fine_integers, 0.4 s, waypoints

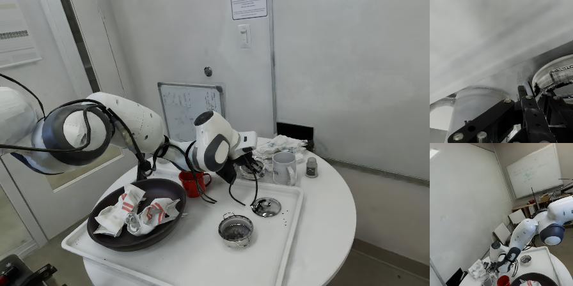R 859 -120 22, 49 -25 -84, 45 89 0, 11. Camera 139 -517 585, 69 57 -45, 57 -81 -14
85878,-12017,2229,5954,25042,-1764,1137

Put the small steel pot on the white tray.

84621,-12669,5437,5985,25124,-1797,0
